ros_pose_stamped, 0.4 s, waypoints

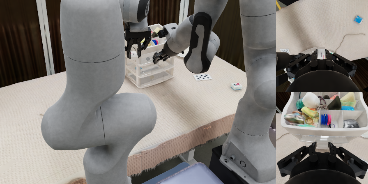R 528 -193 142, 64 11 -76, 16 -99 0, 46. L 453 -26 240, 19 -4 -98, 23 97 0, 28. Camera -454 363 734, 75 -34 -57, -41 -91 0
right_pose: {position: {x: 0.5276, y: -0.1928, z: 0.1421}, orientation: {x: -0.936, y: -0.074, z: -0.344, w: 0.029}}
right_gripper: {position: 0.0455}
left_pose: {position: {x: 0.4532, y: -0.0256, z: 0.2399}, orientation: {x: 0.116, y: 0.989, z: -0.010, w: 0.095}}
left_gripper: {position: 0.0282}

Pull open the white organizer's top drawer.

right_pose: {position: {x: 0.5343, y: -0.1963, z: 0.1410}, orientation: {x: -0.938, y: -0.070, z: -0.339, w: 0.023}}
right_gripper: {position: 0.0458}
left_pose: {position: {x: 0.4529, y: -0.0253, z: 0.2399}, orientation: {x: 0.116, y: 0.989, z: -0.010, w: 0.095}}
left_gripper: {position: 0.0005}
